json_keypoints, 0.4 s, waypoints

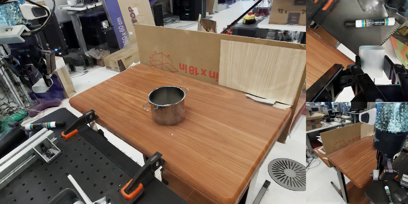R 288 276 106, 0 0 -100, -68 73 0, 39. Camera 174 -361 358, 53 65 -55, 72 -68 -12
{"arm": {"points": [287.9, 275.7, 226.3, 308.0, 254.5, 106.3, 268.1, 297.6, 106.4]}}

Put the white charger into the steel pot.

{"arm": {"points": [429.4, 152.0, 232.3, 431.1, 142.1, 112.3, 426.1, 161.9, 112.3]}}
